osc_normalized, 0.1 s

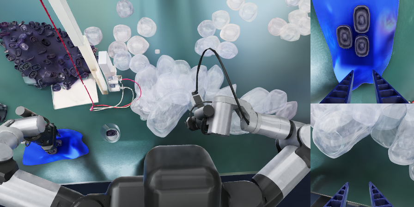R 313 -153 211, 23 14 -96, 26 -96 -8, 38. L 289 480 74, 0 -1 -100, 100 7 0, 36. Camera 64 27 1197, 33 -1 -94, -4 -100 0

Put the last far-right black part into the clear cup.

[0.000, 0.000, 0.000, 0.000, 0.000, 0.000, 0.27, 0.005, 0.003, -0.051, -0.002, -0.003, -0.002, 0.32]
